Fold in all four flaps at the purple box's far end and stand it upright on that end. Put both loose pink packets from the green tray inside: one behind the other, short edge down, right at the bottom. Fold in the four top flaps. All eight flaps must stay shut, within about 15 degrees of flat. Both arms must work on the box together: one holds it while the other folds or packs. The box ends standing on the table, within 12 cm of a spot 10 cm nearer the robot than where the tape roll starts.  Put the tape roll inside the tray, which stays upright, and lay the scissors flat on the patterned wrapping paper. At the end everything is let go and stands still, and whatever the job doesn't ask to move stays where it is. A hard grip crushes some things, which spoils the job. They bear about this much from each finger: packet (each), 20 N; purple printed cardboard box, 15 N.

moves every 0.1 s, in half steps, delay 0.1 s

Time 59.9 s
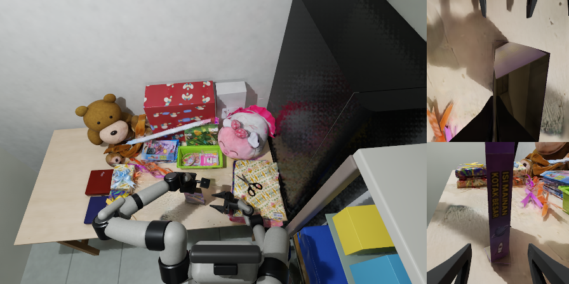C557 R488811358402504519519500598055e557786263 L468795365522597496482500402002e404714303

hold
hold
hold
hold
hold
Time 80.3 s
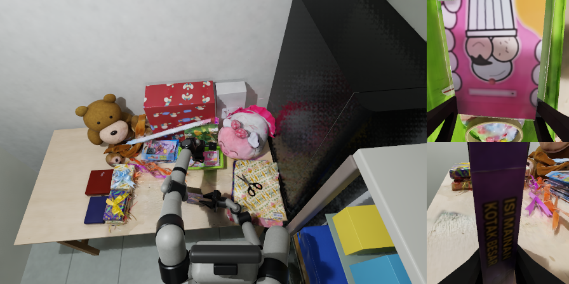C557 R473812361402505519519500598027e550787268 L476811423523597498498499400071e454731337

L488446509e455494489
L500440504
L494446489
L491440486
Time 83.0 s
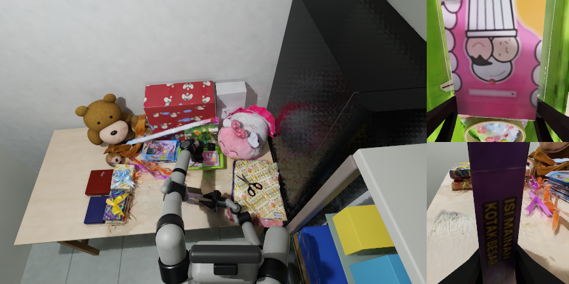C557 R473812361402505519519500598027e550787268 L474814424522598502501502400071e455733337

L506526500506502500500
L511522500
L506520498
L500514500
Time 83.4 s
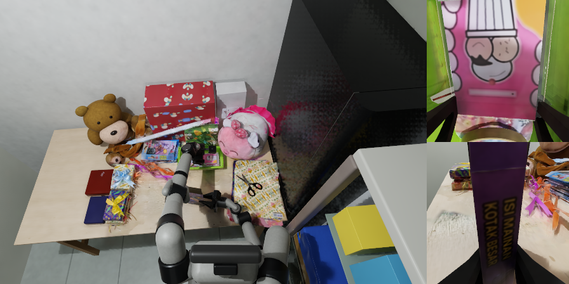C557 R473812361402505519519500598027e550787268 L475818424522597504500504400071e456736337

L503514497503502501500
L507516495
L504516499504500500500
L499516503
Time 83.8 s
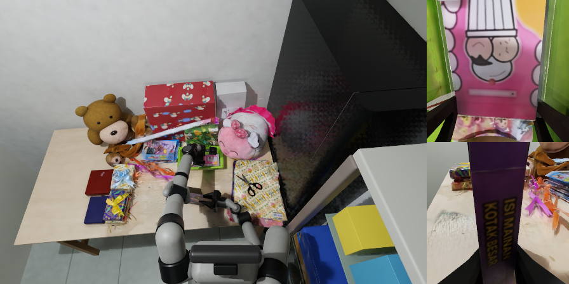C557 R473812361402505519519500598027e550787268 L477820424522597505499505400071e456737336

L500512500
L499510496
L500510496
L500506500502500499514
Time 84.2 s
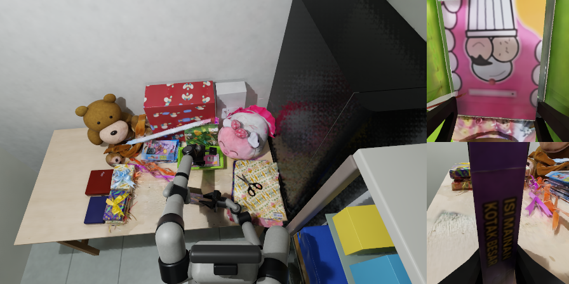C557 R473812361402505519519500598027e550787268 L476821424522597506500506400071e457738336

L498506501502500499512
L499506498503500501508
L501506497
hold
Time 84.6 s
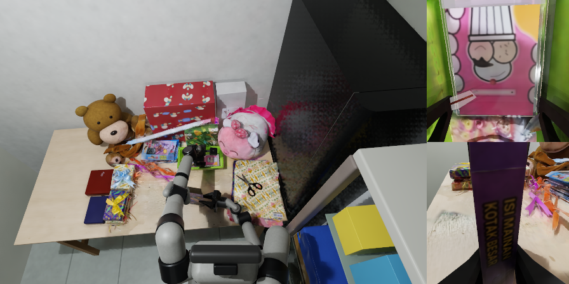C557 R473812361402505519519500598027e550787268 L477822424522597507499508400082e456738336

L494502500
hold
hold
hold
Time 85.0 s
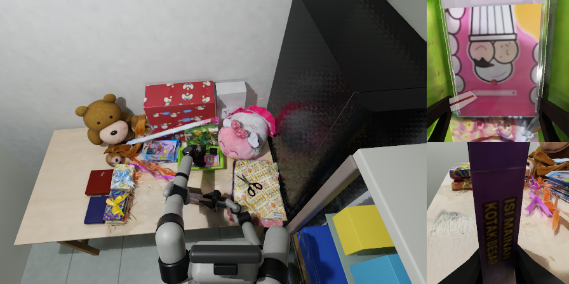C557 R473812361402505519519500598027e550787268 L477822424522597507499508400082e456738336

hold
hold
hold
hold
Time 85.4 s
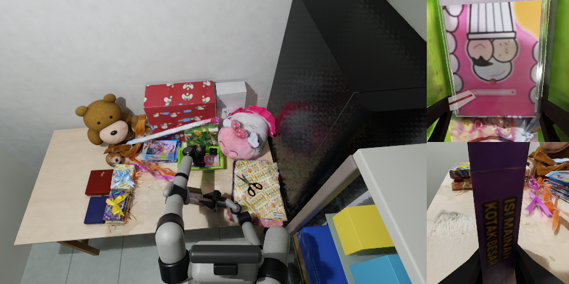C557 R473812361402505519519500598027e550787268 L477822424522597507500508400082e456738336

L501502502
L503506501
L506510498498500501500
L514512491
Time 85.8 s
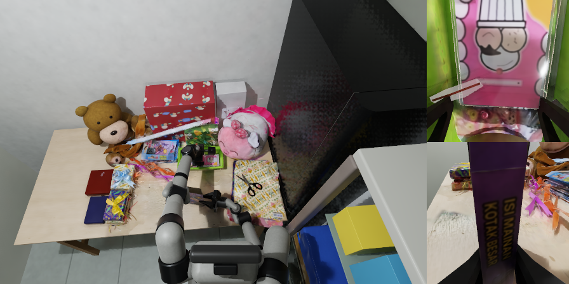C557 R473812361402505519519500598027e550787268 L474822425521597509502509400082e456738336

L515508490
L509502495499502498495
L506500498499500498495
L504500499500500500494
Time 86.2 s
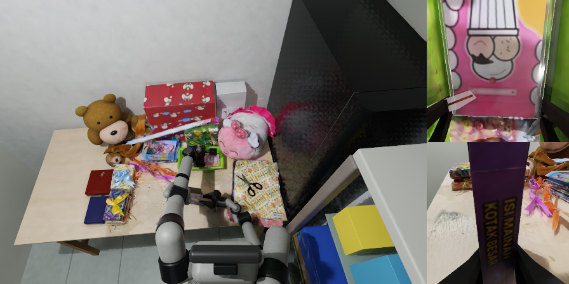C557 R473812361402505519519500598027e550787268 L477823424522597508501508400079e457739336

L502500499500500500494
L501502497498502501494
L502500499499500498494
L504502499500502500494
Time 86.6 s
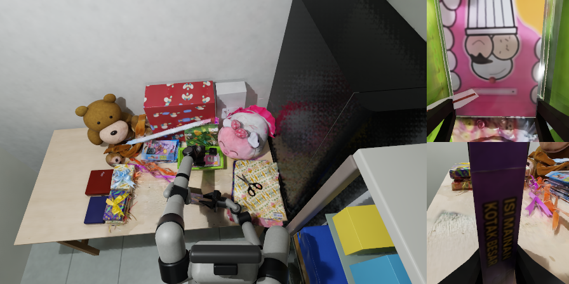C557 R473812361402505519519500598027e550787268 L476823424521597508502508400073e457739336

L506502498500502500495
L502500499500500500507
L498500501
hold
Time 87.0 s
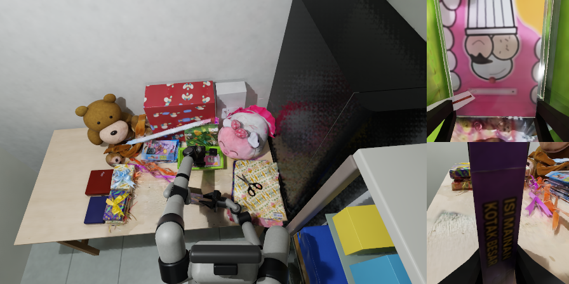C557 R473812361402505519519500598027e550787268 L476823424521597508501508400072e457739336

hold
hold
hold
L496482500496500500500
L494466500491500499500
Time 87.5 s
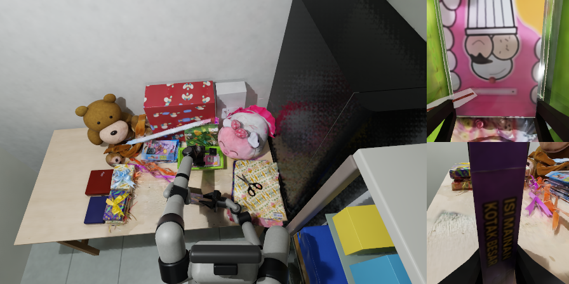C557 R473812361402505519519500598027e550787268 L476823424522597507501507400072e457738336

L493438505487500500500
L493418509487498500500
L493428509494500500500
L492448507
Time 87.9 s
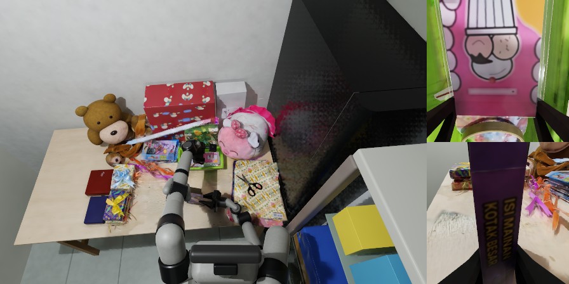C557 R473812361402505519519500598027e550787268 L477813423522598499500499400072e457733338

L484464502e477470500
L482464503e471478496
L484454502
L486444503
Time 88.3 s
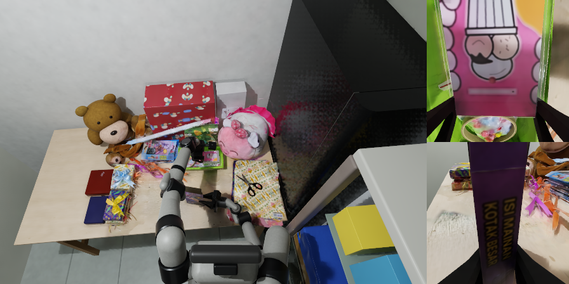C557 R473812361402505519519500598027e550787268 L476808421522597496499496400072e453727338

L485438501
L484442491
L485464495
L487482505
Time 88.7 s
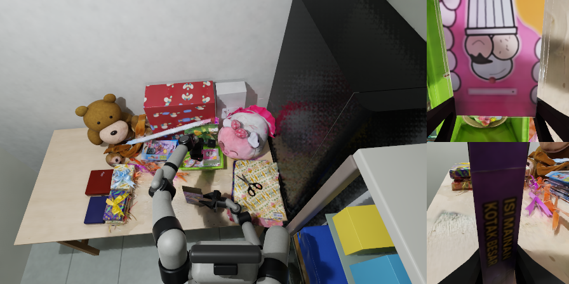C557 R473812361402505519519500598027e550787268 L475799419522597497499497400072e445722336

L491494505
L498494505
L500494504
L500494504
L501494504
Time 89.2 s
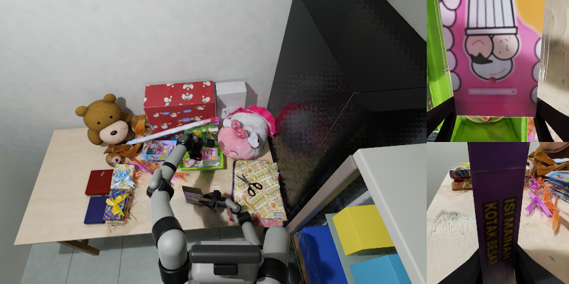C557 R473812361402505519519500598027e550787268 L474798419522598497499498400072e443721335

L500496504
hold
hold
hold
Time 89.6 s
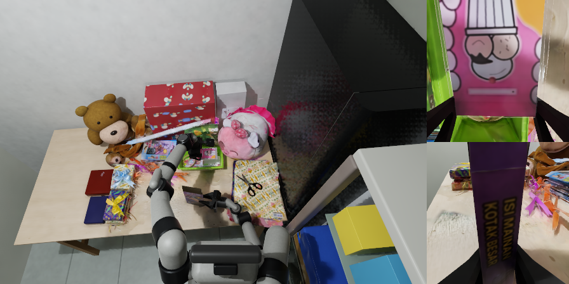C557 R473812361402505519519500598027e550787268 L473797420522598498500498400072e443721335

hold
L499496498504506500500
L497490497508512504500
L497484491513524506500
L495480491518532508500
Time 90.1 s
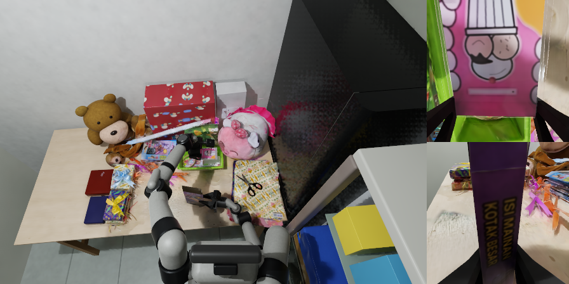C557 R473812361402505519519500598027e550787268 L473796420521598500497501400072e442721335

L495478491518534508500
L488478492518532508500
L491480493518534508500
L492484495517534511500
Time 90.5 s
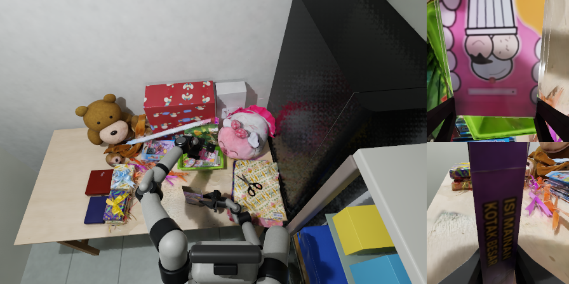C557 R473812361402505519519500598027e550787268 L474791418517598509471514405072e434717331

L495484498515536511500
L499484498514538510500
L503486501512536510500
L503490501511536511500
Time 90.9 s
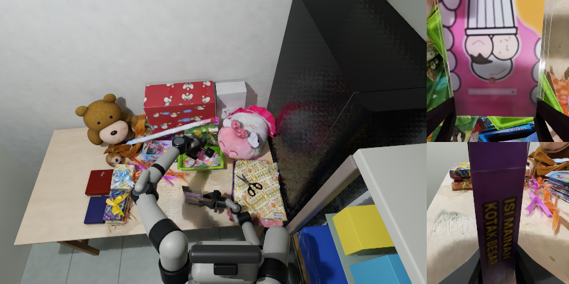C557 R473812361402505519519500598027e550787268 L473788417514598515447520418072e431715329

R501498504492500501500 L505490502510538509500
R501496508484500504500 L504492505508536510500
R502490516474500505500 L508492505508536510500
R503486520466500506500 L515488505510538509500
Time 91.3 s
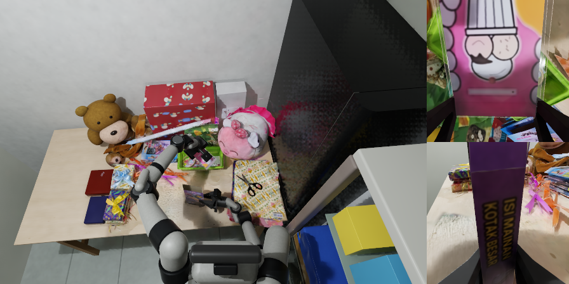C557 R473812362402506519519505598027e550787268 L473787417511598518429520433072e431714330

R504484522464500507500 L513488506510538509500
R505486524467500508500 L508490505511538511500
R505490526467500508500 L508490505511538511500
R505492524467500508500 L512488504508538510500
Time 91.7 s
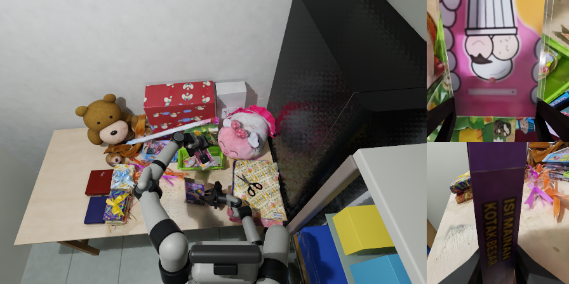C557 R474811366402506517518533593027e549787272 L475784418510597522410518459072e435713332

R504496522465500509500 L513490506508536510500
R504502522465500509500 L512494504510536509500
R503506520464500507500 L511502500510538509500
R501504521464500507500 L504506500510538509500
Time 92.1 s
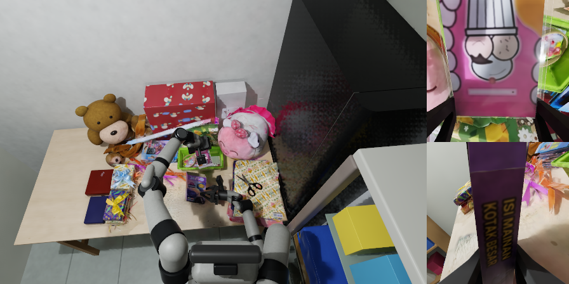C557 R475811370401505516516556581027e547787278 L477782419510596526402514486072e438712333

R503504520467500508500 L504512499509534507500
R503506518473500508500 L504516494507528506500
R502506512477500507500 L503522490504524505500
R500502504487500505500 L502516493501514504500
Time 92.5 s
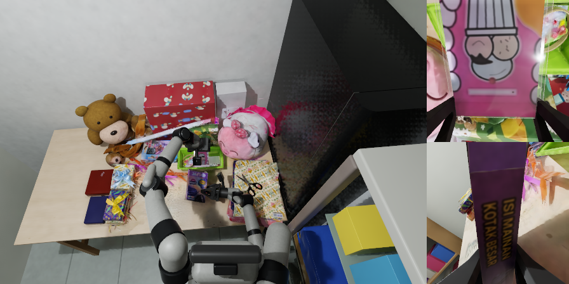C557 R475813373401505515513573567027e545786283 L477783420511595530401509508072e439713334

R500500506489500504500 L502512495503512503500
R501504508484500504500 L505512496505516502500
R502506510482500504500 L504516494503518503500
R502504510482500504500 L495520493504518505500
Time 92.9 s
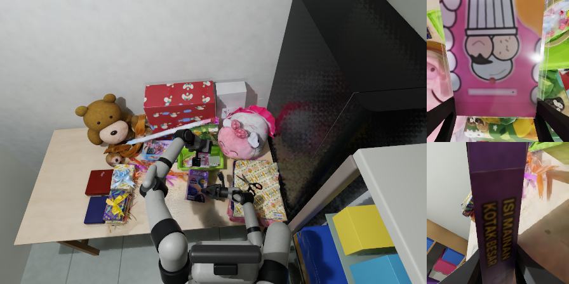C557 R476814374401504514512579560027e544786286 L478784420514594533402508519072e439714334

R500502506486500503500 L497518493501512504500
L500510494
L498510494
L498510494
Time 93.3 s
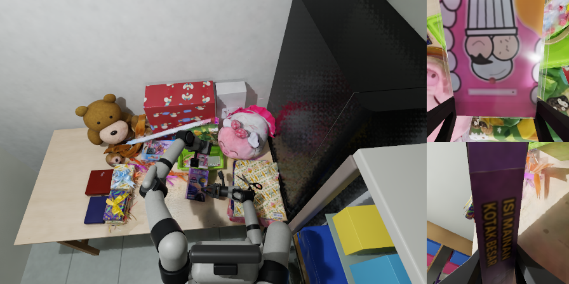C557 R476814375401504514511583554027e543785288 L478785420515593533403506525072e439715334

L498510494
L498510494
L499508496
L499504498
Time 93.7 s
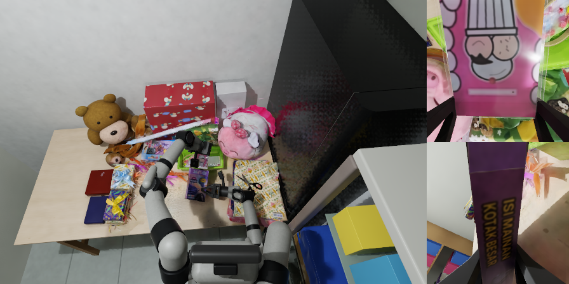C557 R476814375401503514510584554027e543785288 L478785419515593533404506526072e439715334

hold
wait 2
L498504494
L497508491
L489516483503498501500
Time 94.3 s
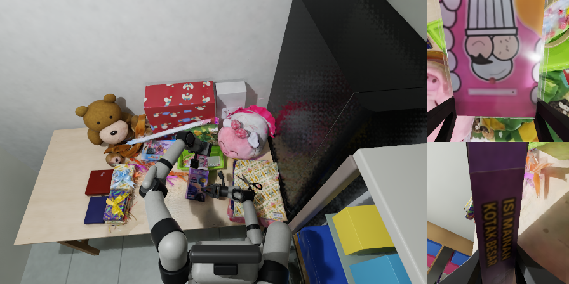C557 R476814375401503514510584554027e543785288 L478786418514594532404505527072e438716333

L485520478
L485522471
L483522472
L487520471
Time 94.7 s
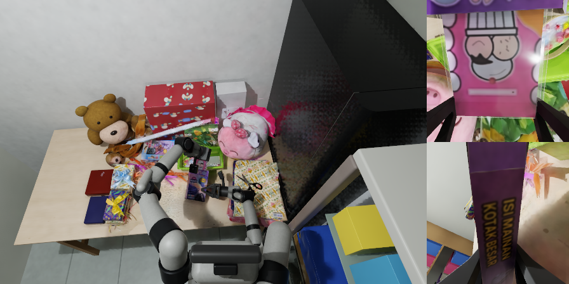C557 R476814375401503514510584554027e543785288 L477790413514593533404505527072e432717330

L488520468
L487520471
L489518476
L490514480
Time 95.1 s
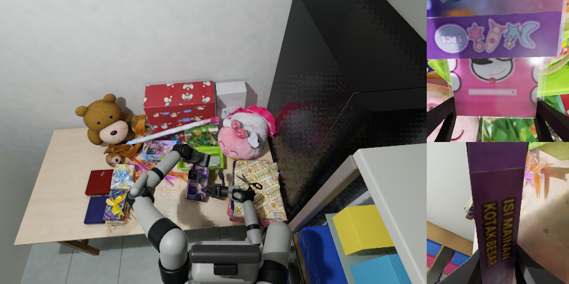C557 R476814375401503514510584554027e543785288 L475794407514593533404505527072e426718327

L494506489
L495504493
L495506493
L496508489
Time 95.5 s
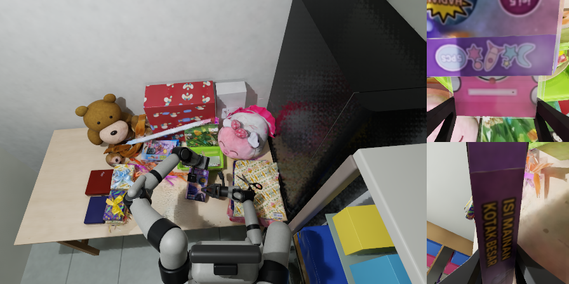C557 R476814375401503514510584554027e543785288 L475796404514593534404504527072e424718325

L495508491
L495504493
L495504493
L497506493
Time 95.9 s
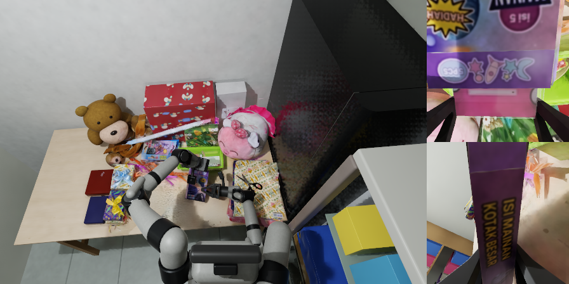C557 R476814375401503514510584554027e543785288 L474797402514593533404504527072e423718324

L496504495
hold
hold
hold
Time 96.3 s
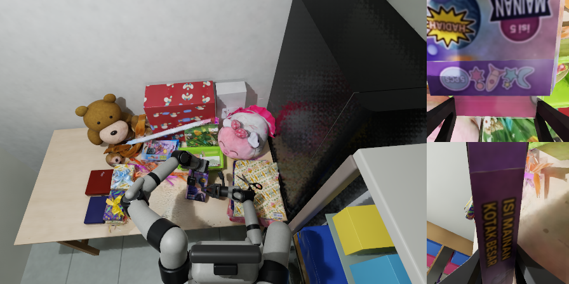C557 R476814375401503514510584554027e543785288 L474798401514593533404504527072e422718323

hold
hold
hold
hold
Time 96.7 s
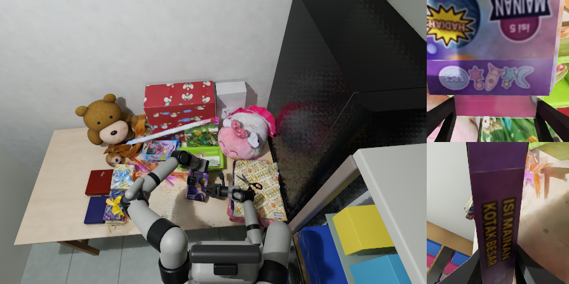C557 R476814375401503514510584554027e543785288 L474798401514593533404505526072e422718323

L501500502500500500514
L500500500500500500509
L500500500500500500505
hold
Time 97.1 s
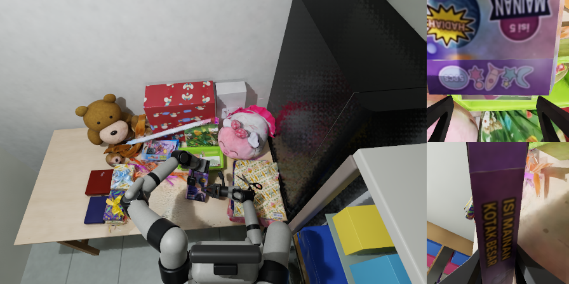C557 R476814375401503514510584554027e543785288 L474798401514593533404505526081e422718323

hold
hold
L502492512
L504482522
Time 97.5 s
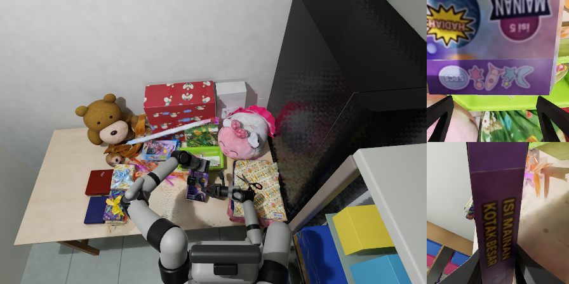C557 R476814375401503514510584554027e543785288 L474798401513593533404505526081e422718323

L504478528
L511470530
L506466517499494496460
L499466503496488495460
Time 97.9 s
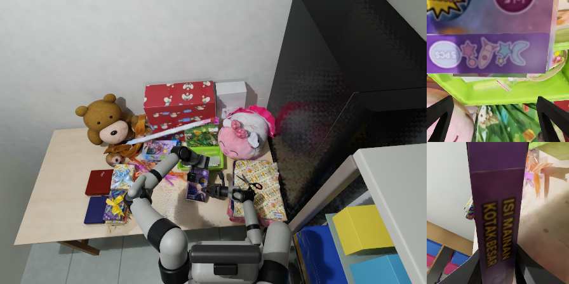C557 R476814375401503514510584554027e543785288 L474795406513594533403505524074e424717325

L486454497492476495460
L474442495490468495460
R499496496508500499500 L474438495490466495469
R500494494516500498500 L474444488490466495487
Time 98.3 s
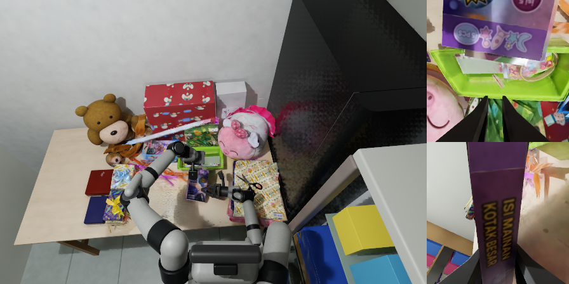C557 R476814375401503514510584554027e543785288 L472786404512595528401511506007e423712324

R500488489530500495500 L473460480487466494500
R497490480535498491500 L471468474487466494500
R495490474538498492500 L469474473488466496500
R495490474538498492500 L470478471488466496500
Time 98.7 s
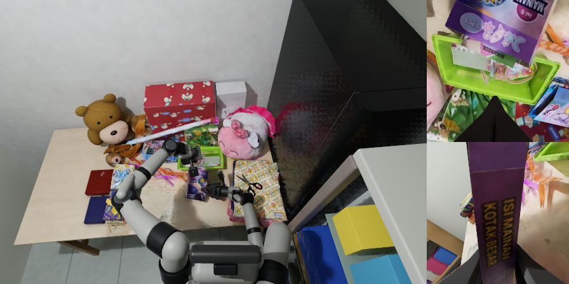C557 R476811375401504516514571569027e545786284 L468779400511597522403516480000e419706319

R494492472538498492500 L469482469487466494500
R494494472538498492500 L468484467487466494500
R495496474538498492500 L468484467487466494500
R495496474538500492500 L472486466489466493500
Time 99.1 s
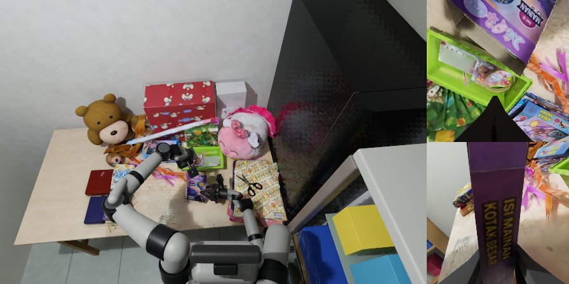C557 R475809371401504517516552584027e547787278 L463776394511598515411517458000e414702314

R494498472540500492500 L474488465489466493500
R493502470538498492500 L473492463487466494500
R494510472538498492500 L476494464487466494500
R494510472538500492500 L478496463487466494500
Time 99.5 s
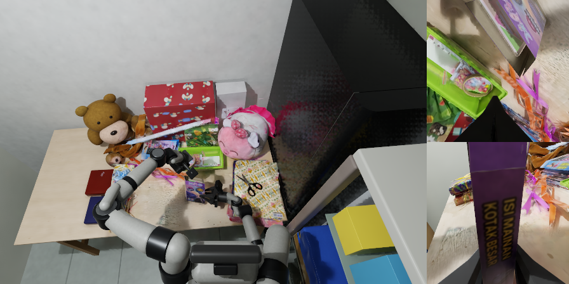C557 R474809366402505518518523596027e549787272 L458775386514599508428516433000e410697307

R492516473534500494500 L482502462487466494500
R491518471530498493500 L483504461488466496500
R496512482516500496500 L487508460487468494500
R497502491 L489510459489468493500
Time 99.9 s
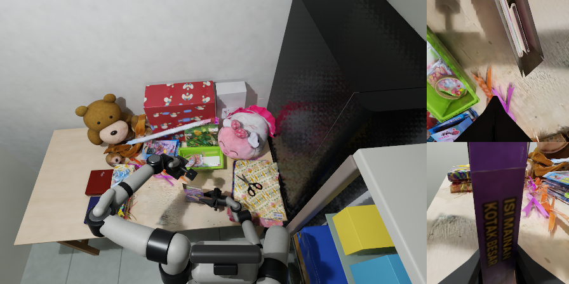C557 R474811363402505519519501598027e549787269 L455776377517599502447511416000e408694301

R496502495 L489510464489468493500
R496500495 L491508471493474494500
R496500495 L493506481496478495500
R497500497 L498504490499488496500
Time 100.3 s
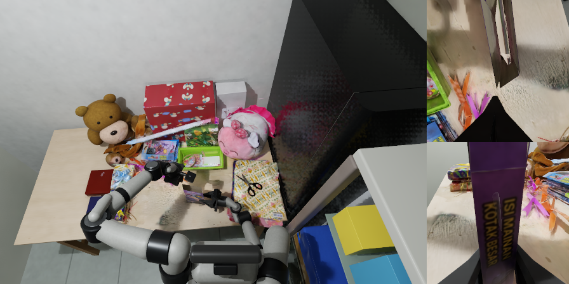C557 R473811362402505519519500598027e549787269 L453779370521598497466505406000e406693296

L499502492499490498500
L499502492499490498500
L498504490497490497500
L498502494499490498500
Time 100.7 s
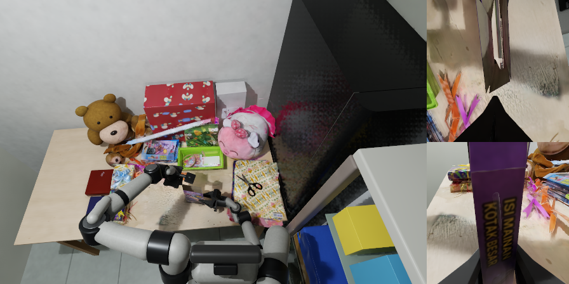C557 R473811362402505519519499598027e549787269 L453780367523597496473502404000e405692295

L498502494499490498500
L499504492499492498500
L498502494499492498500
L500502494499494498500
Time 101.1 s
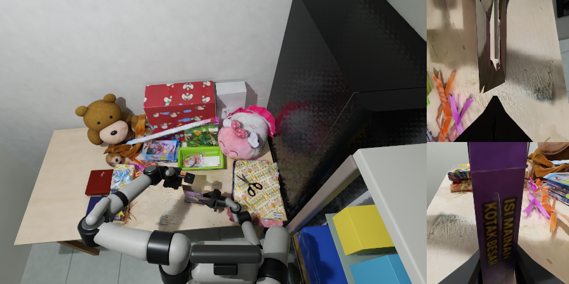C557 R473811362402505519519500598027e549787268 L452781365524597495479500402000e405692294

hold
hold
hold
hold
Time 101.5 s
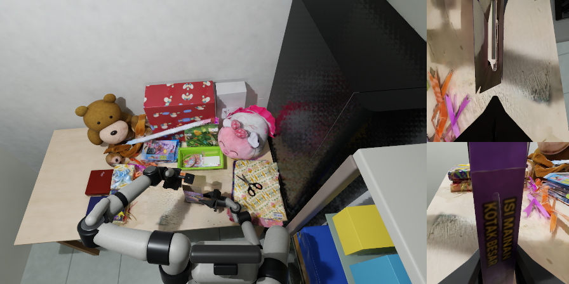C557 R473811362402505519519499598027e549787268 L452781365525597495481500402000e405692293

hold
hold
hold
L518502497502500506500
L538504494502500510500
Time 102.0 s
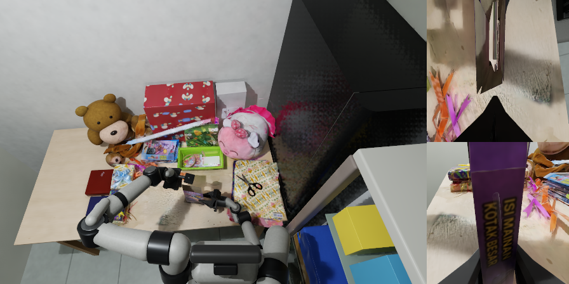C557 R473811362402505519519499598027e549787268 L452781364524597496482500402000e405692294

L562506494504504516500
L576506497507506519500
L565506497506506515500
L539524501505506507500
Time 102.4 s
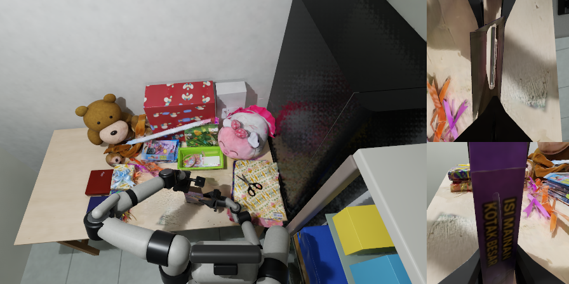C557 R473811362402505519519499598027e549787268 L463783362514599496483499402000e408693299

L515542507503504503500
L501536504
L498538501
L502534506
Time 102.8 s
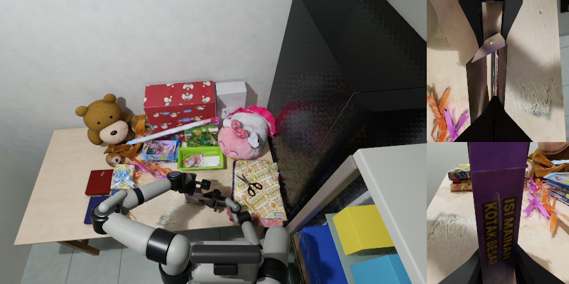C557 R473811362402505519519499598027e549787268 L466789362512599497481500402000e409697304

L501532504
L501528502
L500524504
L500522504
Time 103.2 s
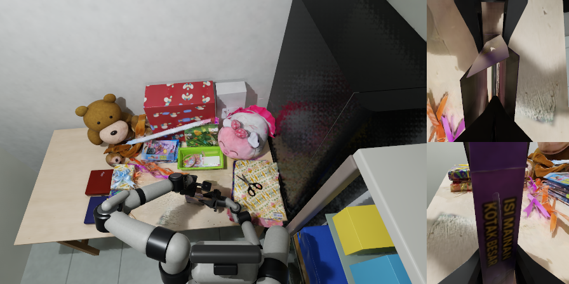C557 R473811362402505519519500598027e549787268 L467794362512599498481500402000e410700306

L499516503
L501512504
L500512504
L500514504
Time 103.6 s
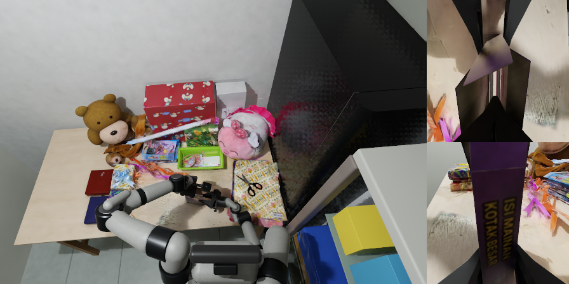C557 R473812362402505519519500598027e549787268 L467797362512599497481500402000e410701307

L499516503
L499516503
L500512504
L500508504
